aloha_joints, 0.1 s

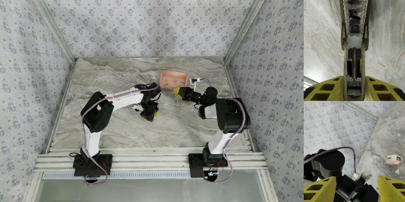R joints 1 100 28 76 -67 69, 334 -141 185, 36 93 2, 42 -14 -90, 50. L joints -48 115 83 -51 20 -108, 235 -21 58, -16 -30 -94, 88 -48 0, 22. Camera -172 -6 948, 50 0 -86, -1 -100 0
[-0.831, 2.011, 1.447, -0.892, 0.341, -1.891, 0.23, 0.021, 1.741, 0.497, 1.325, -1.175, 1.199, 0.54]

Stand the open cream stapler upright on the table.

[-0.828, 2.020, 1.443, -0.881, 0.341, -1.889, 0.20, 0.021, 1.741, 0.497, 1.325, -1.175, 1.199, 0.54]
